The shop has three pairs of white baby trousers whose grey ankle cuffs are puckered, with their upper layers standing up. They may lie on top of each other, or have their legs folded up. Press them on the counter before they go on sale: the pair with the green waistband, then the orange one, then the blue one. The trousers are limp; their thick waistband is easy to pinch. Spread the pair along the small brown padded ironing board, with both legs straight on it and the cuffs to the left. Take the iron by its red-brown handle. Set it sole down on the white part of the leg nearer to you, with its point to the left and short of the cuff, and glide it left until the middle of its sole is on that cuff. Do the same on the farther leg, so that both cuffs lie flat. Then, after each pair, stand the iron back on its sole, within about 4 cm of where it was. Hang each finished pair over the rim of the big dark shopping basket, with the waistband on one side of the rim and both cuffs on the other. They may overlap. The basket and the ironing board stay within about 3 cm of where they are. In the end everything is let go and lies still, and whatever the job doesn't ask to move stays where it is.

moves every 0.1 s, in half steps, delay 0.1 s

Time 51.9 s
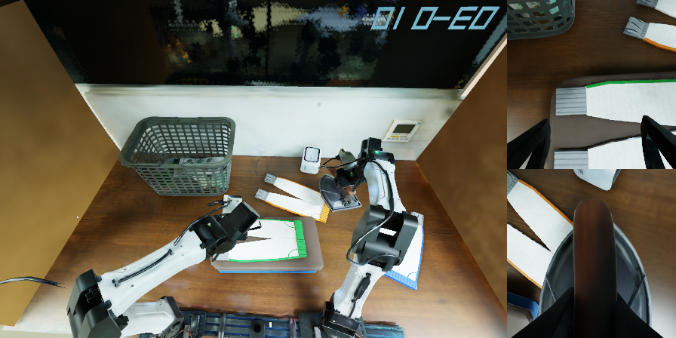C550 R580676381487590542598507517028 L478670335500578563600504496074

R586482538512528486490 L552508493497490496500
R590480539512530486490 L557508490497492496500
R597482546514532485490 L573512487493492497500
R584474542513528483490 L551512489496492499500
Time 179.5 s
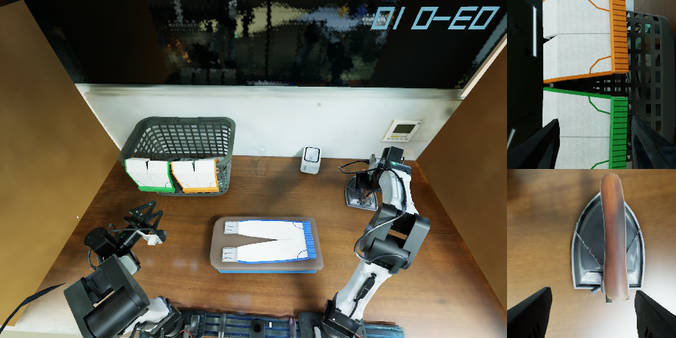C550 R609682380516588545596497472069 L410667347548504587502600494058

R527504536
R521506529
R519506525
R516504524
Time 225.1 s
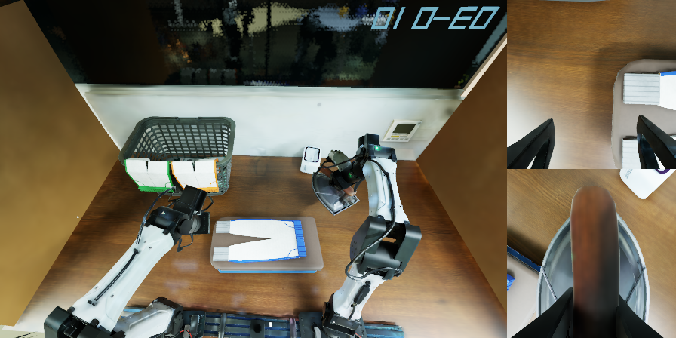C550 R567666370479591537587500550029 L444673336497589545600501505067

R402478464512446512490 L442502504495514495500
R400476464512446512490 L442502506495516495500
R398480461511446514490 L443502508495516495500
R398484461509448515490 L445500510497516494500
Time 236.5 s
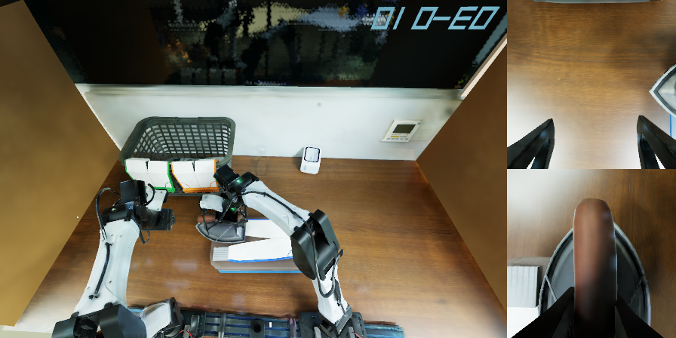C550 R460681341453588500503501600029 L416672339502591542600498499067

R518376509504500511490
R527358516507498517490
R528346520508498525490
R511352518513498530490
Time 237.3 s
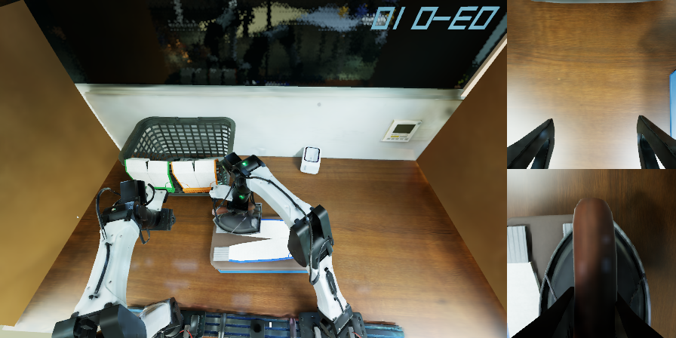C550 R473677348468595498509505599029 L416672339502591542600498499067

R470356481513492542490
R468358481513492542490
R468358481513492542490
R492350491513496542490
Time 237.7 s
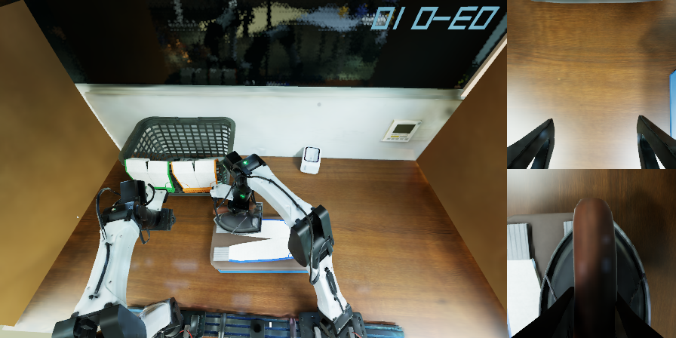C550 R473676347468595498509505599029 L416672339502591542600498499067

R505358495513498538490
R537378502512508532490
R558396506513518528490
R546404496513514526490
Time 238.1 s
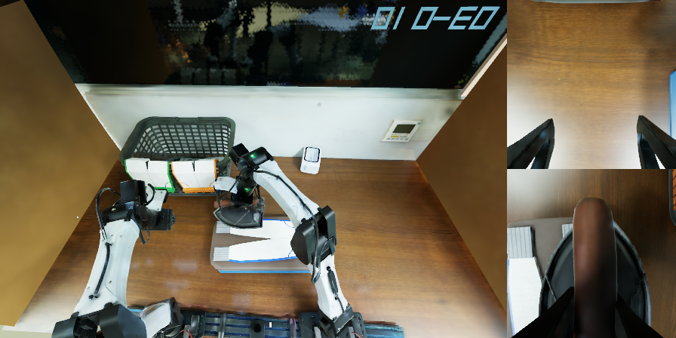C550 R477669351462593501512504599029 L416672339502591542600498499067

R551418489510518525490
R554430487508520523490
R535438480504516522490
R544438486504520522490
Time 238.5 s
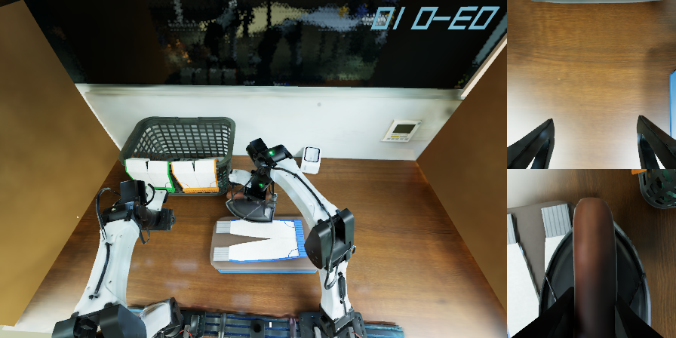C550 R490667355462592509525501597029 L416672339502591542600498499067

R552438493508524523490
R536434488508518523490
R545434492508520521490
R550436495510522521490
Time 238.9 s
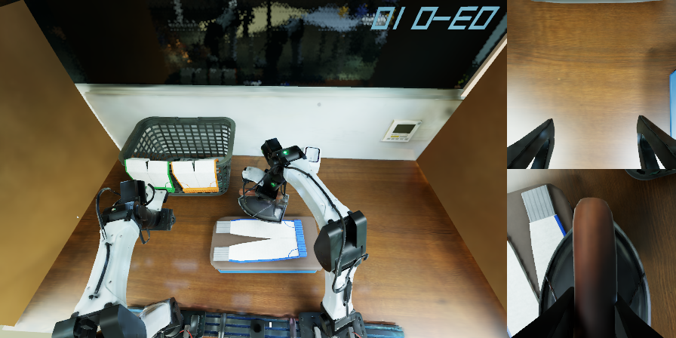C550 R499667358463592513535501594029 L416672339502591542600498499067

R533440490508518521490
R542442495510522521490
R546444498512524520490
R533442492510518521490
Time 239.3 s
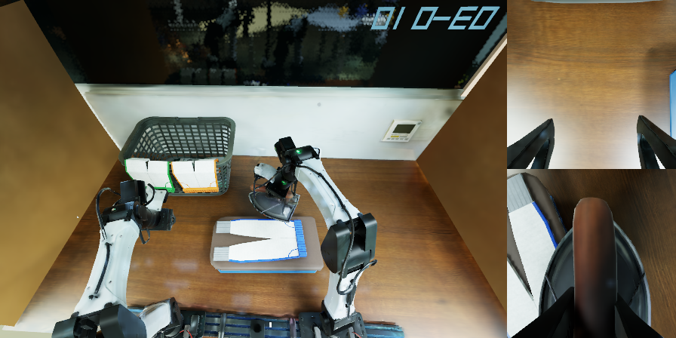C550 R509668361465592518547500588029 L416672339502591542600498499067

R542442495511520518490 L510500498
R547442500513522518490 L518500497
R532442495512518520490 L518500497
R538444499513522518490 L537502494
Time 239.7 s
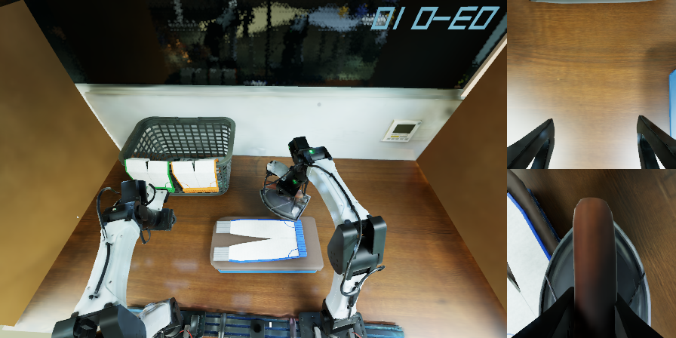C550 R519668364468592522558500582029 L417672339502591542600499498067

R545446504515524518490 L557504490
R530444499513518518490 L549504488
R539446501513520516490 L552512483500492498500
R545446504515524516490 L560516482498490498500
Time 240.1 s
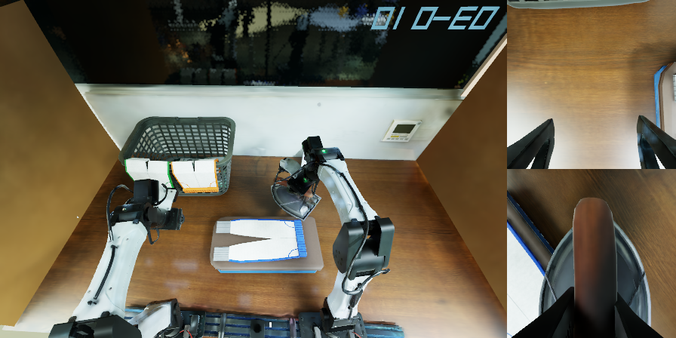C550 R529669367471592527568500574029 L425671339503590543600499495067

R529446501515518516490 L550516483498490498500
R539448505515520516490 L548514486500488498500
R546448508517524513490 L556514482500488500500
R530448507517518515490 L546512484500490500500
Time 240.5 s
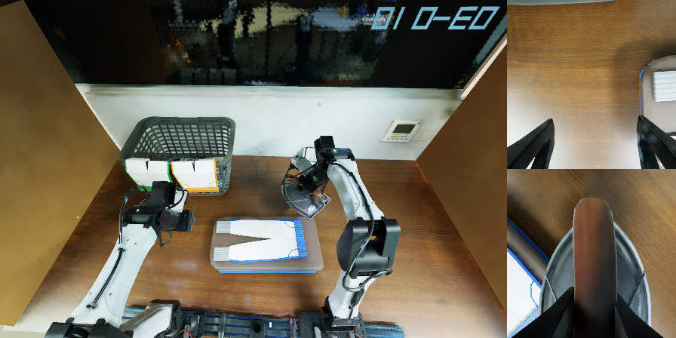C550 R539669370474592530576500565029 L435672337503591542600499495067

R538452510517520513490 L546512486500488500500
R544456511514524512490 L552514485500488500500
R530456509515518514490 L544514486500490500500
R539458516514522512490 L545516488498488500500
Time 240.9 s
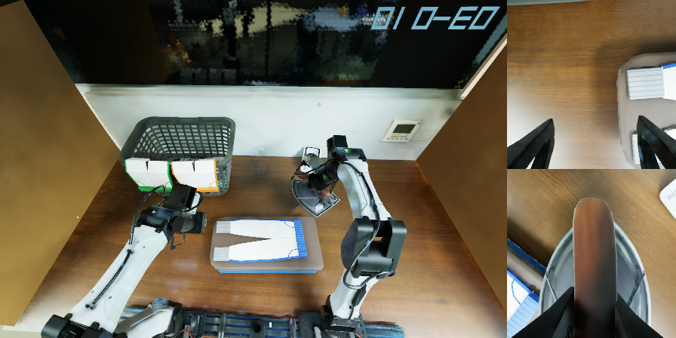C550 R550669372478591535584499554029 L445672336503590543600499495067

R548462522514524510490 L553520489498488500500
R534462520514518512490 L545518490498490500500
R544466529516522509490 L547510492500488500500
R553468537516524507490 L556506492502488500500
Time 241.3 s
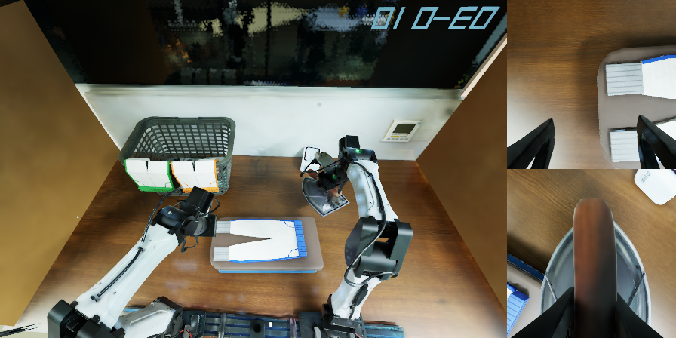C550 R560669373483591538591499542029 L454675334502591541600500496067

R537466536516520509490 L546504496502490500500
R547464538516522507490 L548500498504490499500
R558456545519526507490 L557498498504490499500
R542446543521520506490 L548498498504492499500
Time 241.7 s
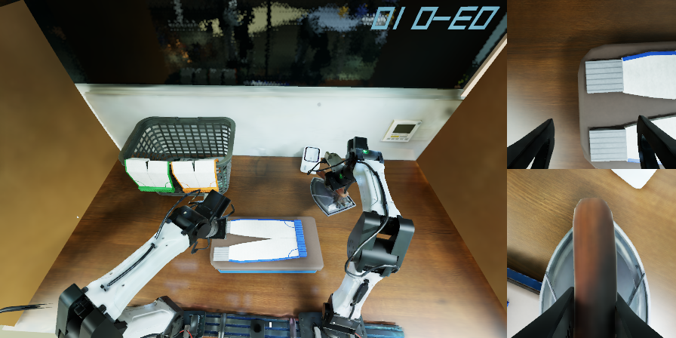C550 R568673375487592537595500532029 L462676332502591541600500496067

R552450544521522504490 L550500497504490499500
R558456545521524504490 L558498496504490499500
R541458540521518504490 L548498498504492499500
R550468540519520503490 L550502495504490499500
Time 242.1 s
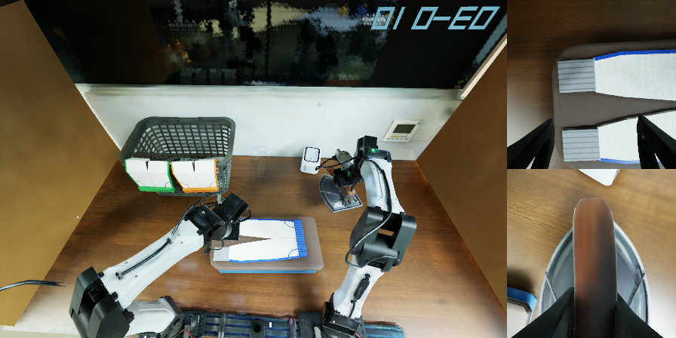C550 R578674379492591540598500520029 L472676331502591541600500496067

R555474539519520503490 L558500494504490499500
R541466540521516504490 L550500495504492499500
R550468542521518502490 L550502495502492500500
R558468543520520501490 L556500494504492499500
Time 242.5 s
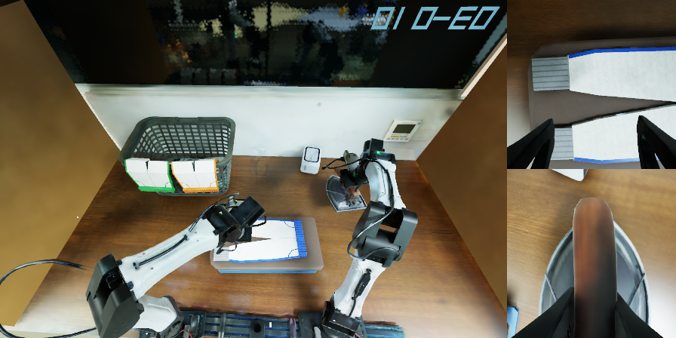C550 R587680381496592539599500510029 L481677330501591541600500497067

R544460541522516500490 L550500495504492499500
R554464543522518500490 L552504493502492500500
R562466542520520501490 L558502494504492499500
R550460540522516500490 L550502495504494499500
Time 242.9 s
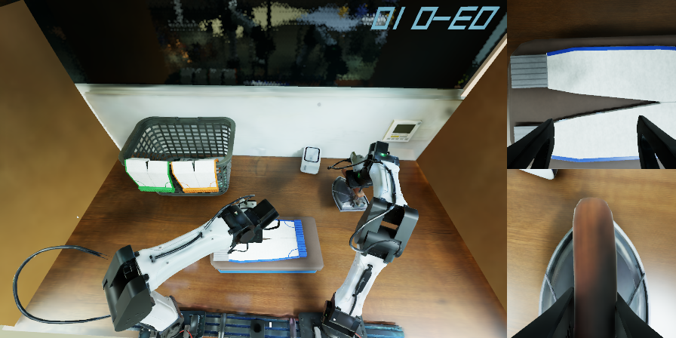C550 R596685384500592539600500501029 L490677329501591541600500498067

R556464543522518498490 L554504493502494502500
R562464544522522496490 L560502494504492501500
R550456542522516498490 L552502495504494499500
R558458545522518496490 L552504493504494499500
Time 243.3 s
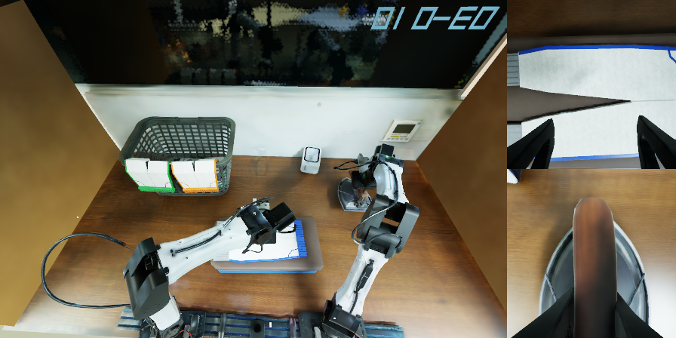C550 R605690386503592539600500491029 L500678328501591542600500498067

R567460545522522496490 L560502494504494499500
R556452541522518496490 L552502495504496499500
R555458539521518494490 L556508492502494502500
R557462539521518494490 L561506491502494502500
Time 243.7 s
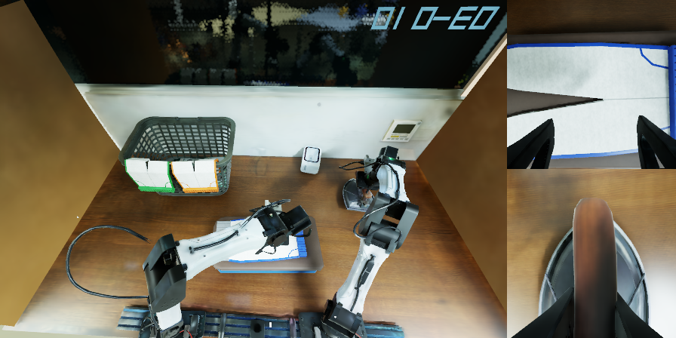C550 R614696389507592538598500481029 L509679327500591541600501499067

R544470541523514494490 L580506490504494499500
R531472537523510494490 L573510487504496499500
R517476526518506497490 L556508492504494499500
R505482515514504500490 L544504494504494499500
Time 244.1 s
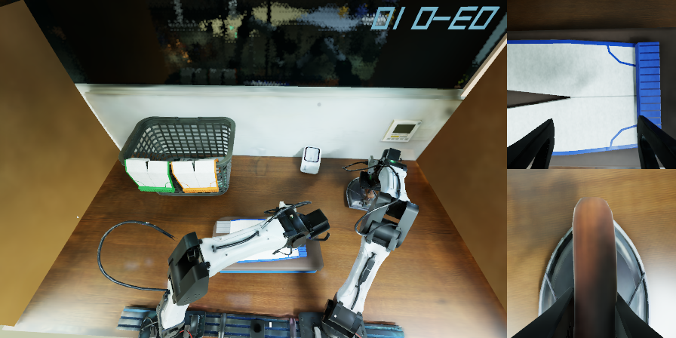C550 R620699392512590541597498476029 L521680326501591542600500499067

R502490510512502500490 L538504495504494501500
R499496508510502500490 L534506494
R496498503507502503490 L529508493
R494498499505502503490 L523508494
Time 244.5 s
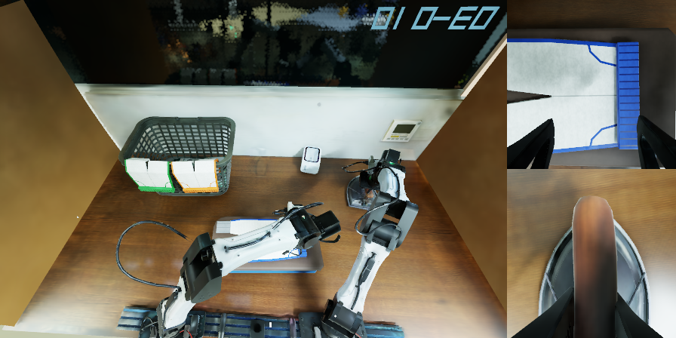C550 R621700394513589544597498476029 L527680326500591542600500500067

R494500499 L519506495
R493506497 L517506495
R493510497 L517506495
R493514495 L519508495
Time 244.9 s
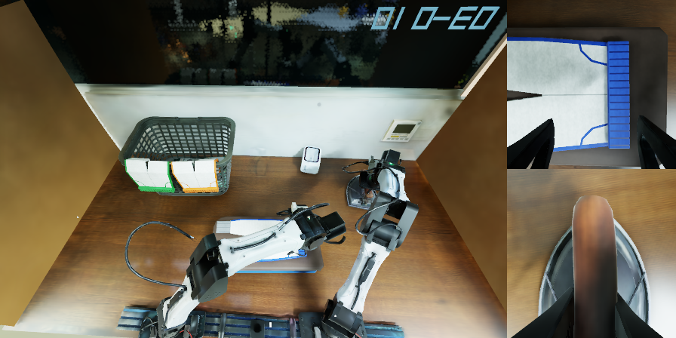C550 R621701395513588546597499475029 L530680326500591542600499501067

R493514493 L515508493
R493514493 L509508494
R492514489 L505508495
R490514490 L503506495
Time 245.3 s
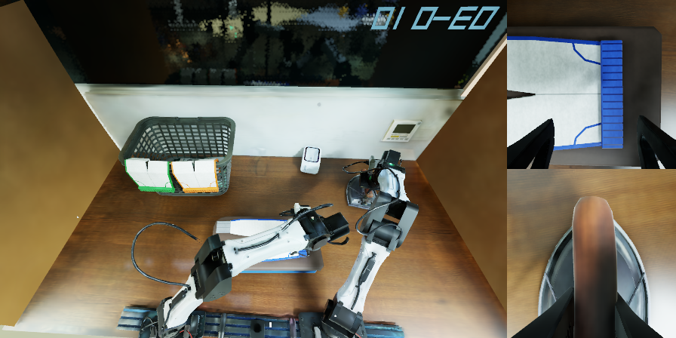C550 R621700395513587547597499475029 L532680325500591542600499501067

R492514489 L501508496
R492514489 L502506498
R492514489 L500504500
R492514489
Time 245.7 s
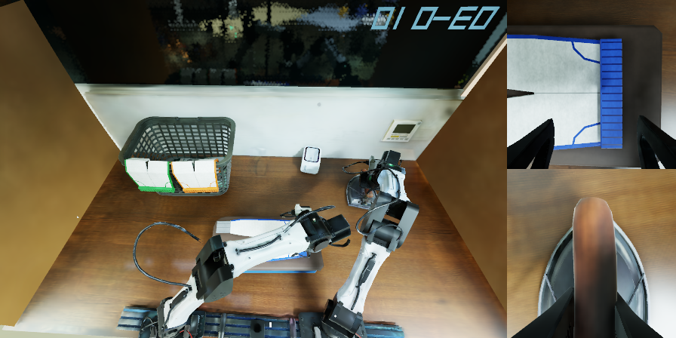C550 R621700395514587548597499475029 L532681325499590543600500501067

R492514491
R492514491
R492514491
R492512491
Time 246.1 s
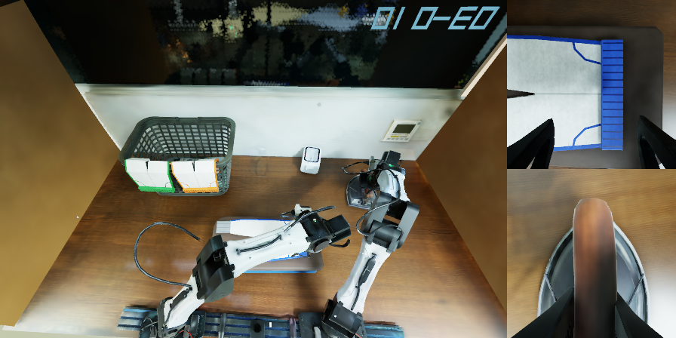C550 R621700395514586548597498475029 L532681325499590543600500502067

R493512493
R495512495
R495512495
R495510497
R495510497
R497510496
R497510496
R497510496
R497508496
R499508496
R499508496
R497508496
R497508496
R498508498
R500508498
R500508498
R500508498
R498508498
R498506498
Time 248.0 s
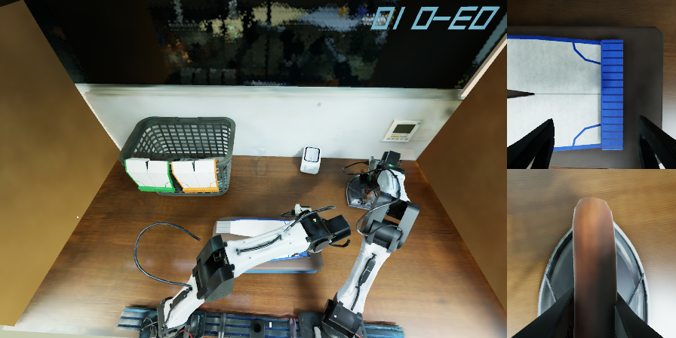C550 R621700395514587548597499475029 L532681325499590544600500502067

R500506500
R500506500
R500506500
R500506500
R500506500
R500506500
R500506500500500500540
R498506500500500500540
R501502504502498500539
R508490513505498495510
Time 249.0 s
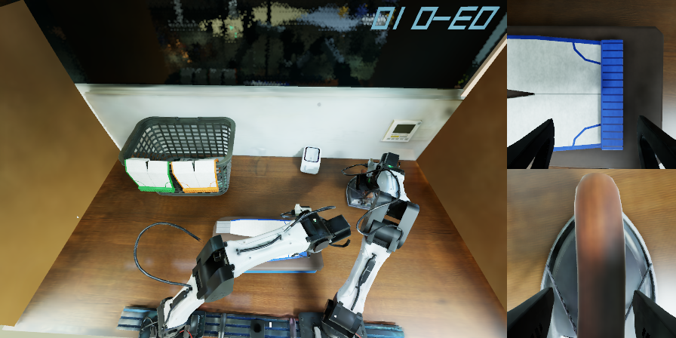C550 R619702393512589545596501474072 L532681325499590544600500502067

R508492513505498495505
R508490513505498495500
R508492509503498495500
R505494507
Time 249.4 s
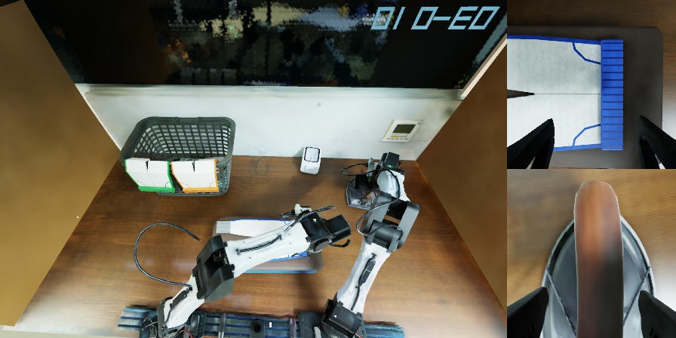C550 R620702393512588546596500474076 L532681325499590543600500502067

R502474498 L508512501
R500452490 L515522504
R499426480 L521536504
R497398472 L526542508500502500500
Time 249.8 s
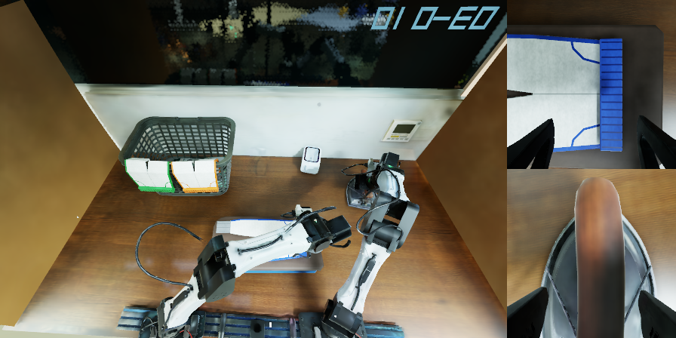C550 R619703392511589544597500474076 L533682325498590543600501502067

R502376475509500494500 L526540508
R508380488515500491500 L517526505
R510382490517500491500 L511518504
R507398484513500494500 L509512505
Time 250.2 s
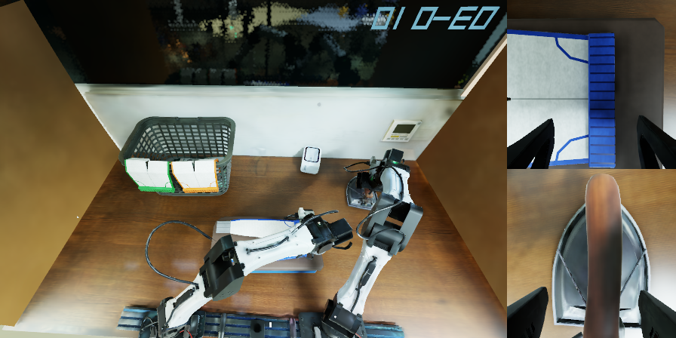C550 R618693388511590543597500475076 L536688326498590543600501502067

R505408485511500494500 L509510505
R507418493511500494500 L505520507
R508426499511500494500 L504526510
R508436499511500494500 L497532509
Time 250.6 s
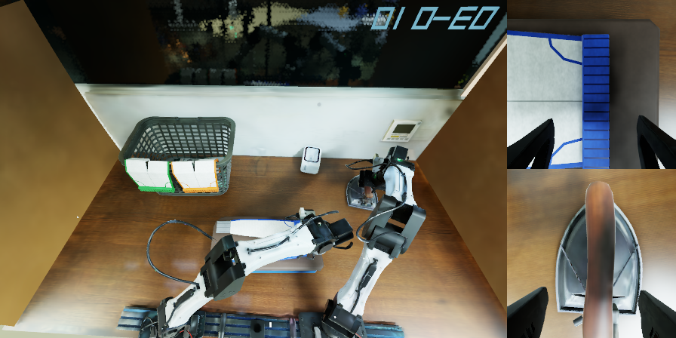C550 R618689387511590542597500475076 L538688327501590544600498502067

R508440499511500494500 L489540508497502507500
R506444497511500496500 L487538506497502507500
R506444497511500496500 L487538506497502509500
R506450497510500496500 L487538506497500507500
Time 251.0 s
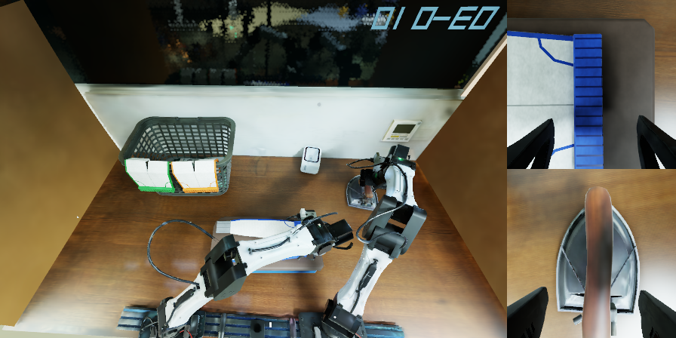C550 R618686386512589544597500475076 L539691327502590544600498500067

R502466500506500497500 L488538510497500507500
R498488502 L485536509497500507500
L483532509497500507500
R496504501 L483526509497500507500
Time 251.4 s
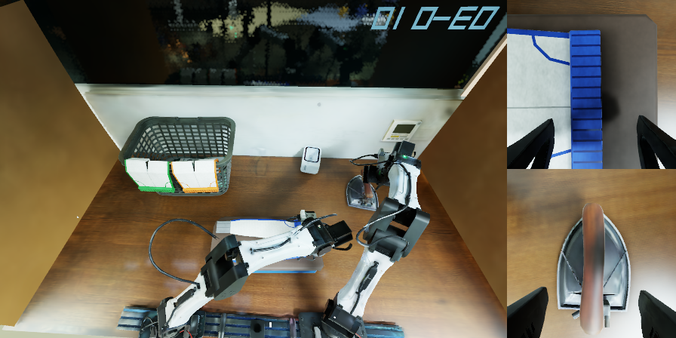C550 R619681386514587547597499474076 L539693327502590544600497500067

R498504500 L483522507497500507500
R498504500 L485520509497498507500
R498504500 L485520507497498507500
R498504500 L487518506497500505500
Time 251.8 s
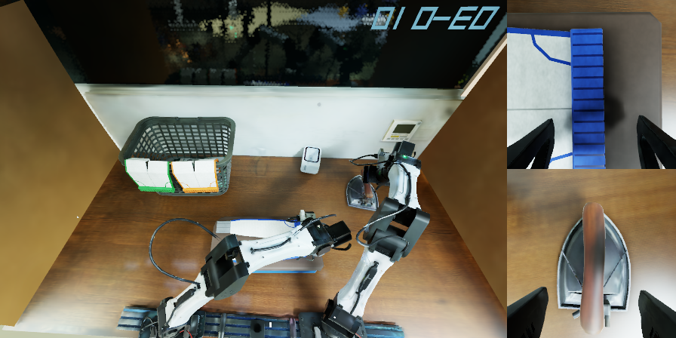C550 R619681386513587547597499474076 L538694328501590544600498500067

L490514502
L498506500
L498504500
L498504500
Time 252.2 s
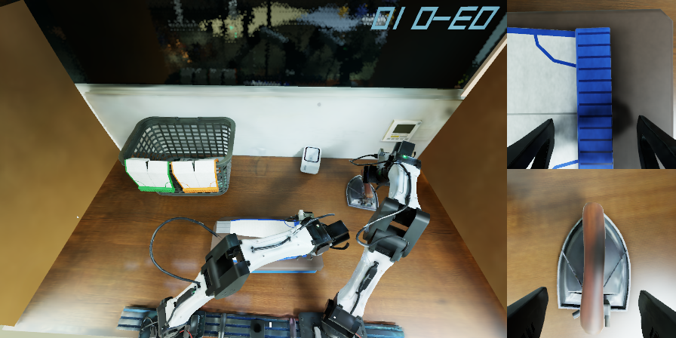C550 R619681386513587547597499474076 L537695328500590543600500500067

L498504500
L498504500
L498504500
L498504500
hold
L498504500
L498504500
L498504500
L498504500500498500460
L498504500500498500460
L502504498498498498460
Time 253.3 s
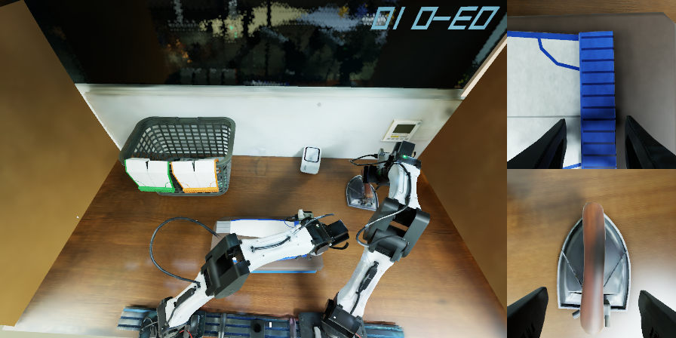C550 R619681386513587547597499474076 L537695329499589545600501500038

L501504492496500501472
L501504492496500501474
L501504492496500501475
L501504494496500501475
L503494493
L503484493
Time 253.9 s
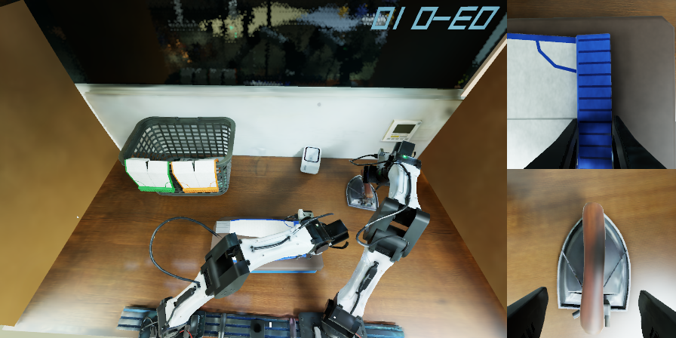C550 R619681386513587547597499474076 L537695329499589545600501500027

L487458496500508502490
L474432500505514503490
L443408502510526510490
L420382506514536512490
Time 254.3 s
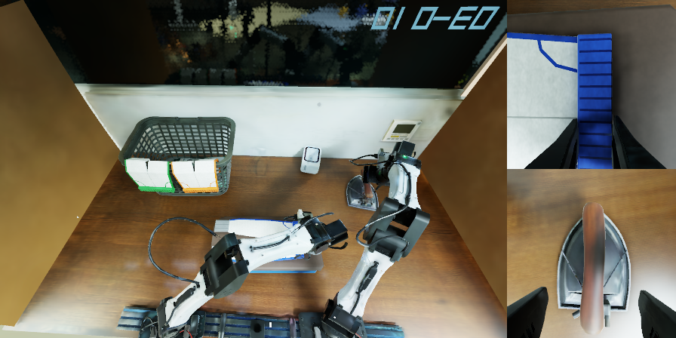C550 R619681386513587547597499474076 L532694327496591541600507495027

L409360514522542512490
L406352520527544514490
L402360521529546517490
L400368521530548519490
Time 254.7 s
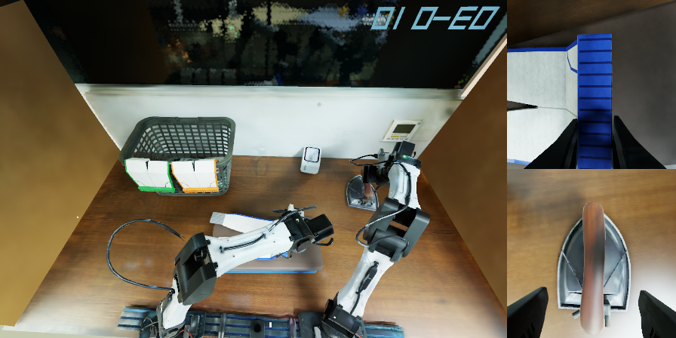C550 R619681386513587547597499474076 L520680325498590543597513478027

L396370522530548523490
L394370522530548523490
L394370520530548523490
L394372520530548523490
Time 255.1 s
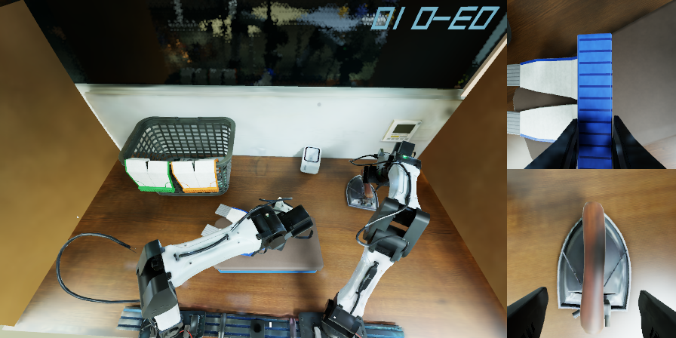C550 R619681386513587547597499474076 L505666326501587549588523458027

L394374518531548525490
L393378514531548525490
L391380513531548527490
L390382511529548527490
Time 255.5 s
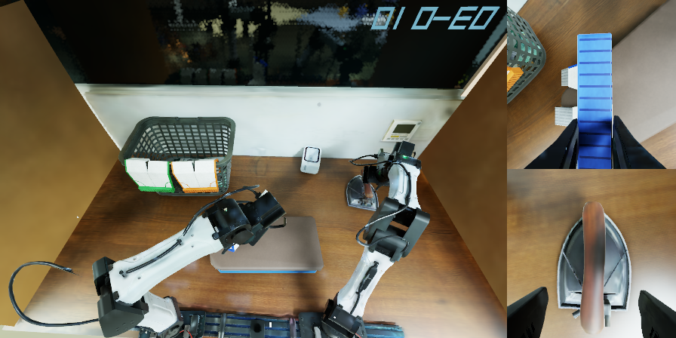C550 R619681386513587547597499474076 L489651327505583555573534441027

L390384509529548527490
L395382506527550526490
L407374512534548522490
L416368517540546519490
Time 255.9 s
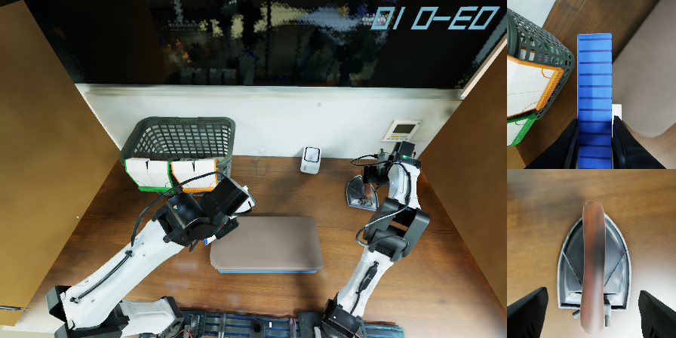C550 R619681386513587547597499474076 L472638329507580559554547430027

L426368527548542518490
L435366534553540515490
L439368535556538517490
L440368531556538519490
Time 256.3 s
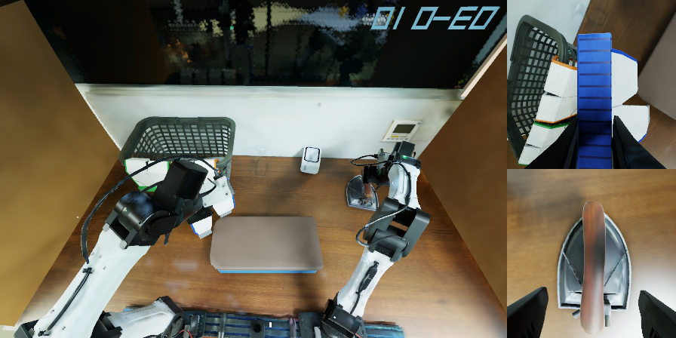C550 R619681386513587547597499474076 L461624335513569571539562432027

L442366526558536518490
L445364522558538518490
L450364519558538518490
L458362515560540518490
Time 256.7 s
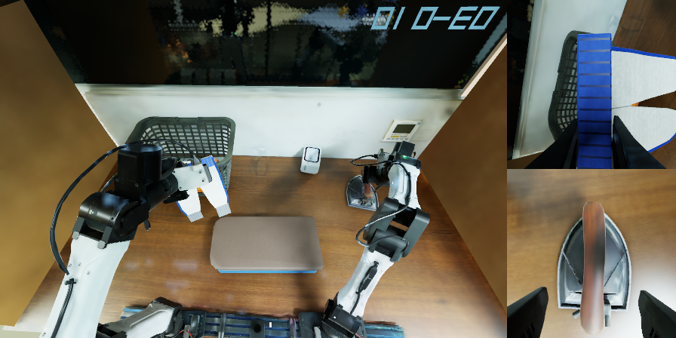C550 R619681386513587547597499474076 L449610345518553583528578444027

L464364514560540518490
L470370515558540518490
L474372515556542519490
L476370512556540519490
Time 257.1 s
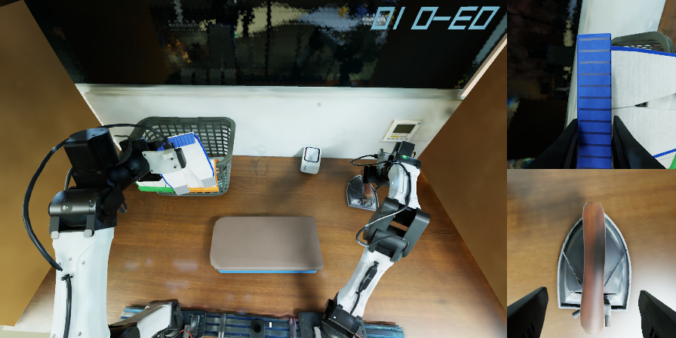C550 R619681386513587547597499474076 L437593354529529591515592465027

L479370508556540519490
L482374503554538519490
L495396493545530515490
L503416483535524512490
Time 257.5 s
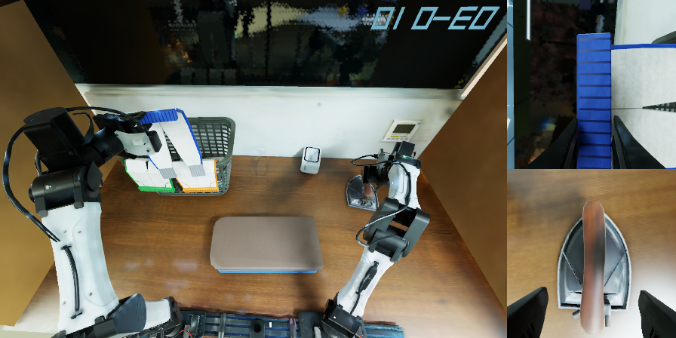C550 R619681386513587547597499474076 L429581361541512591507598484027

L513436471524516510490
L515444467520508509490
L515450467518502509490
L509450470518500509490
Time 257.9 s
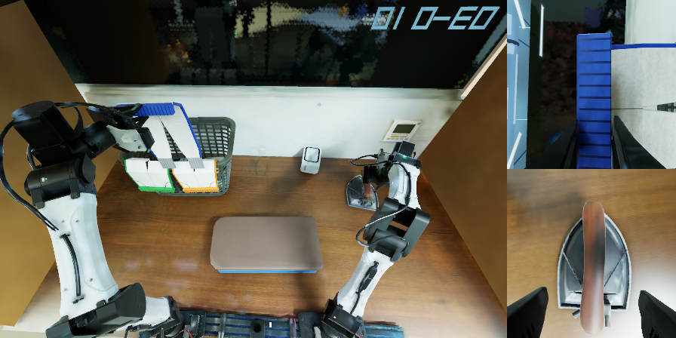C550 R619681386513587547597499474076 L429578362549507587505599489027

L507452472517498507490
L505452473517496507490
L504464477513496506490
L504472479509496505490
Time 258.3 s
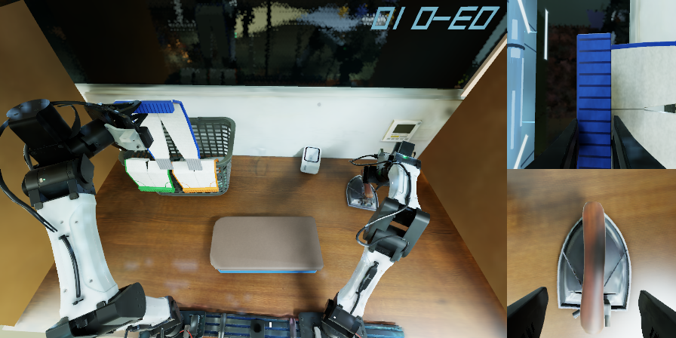C550 R619681386513587547597499474076 L429574361550504587503600493027

L503478483507496503490
L500488490504496501490
hold
L495504505
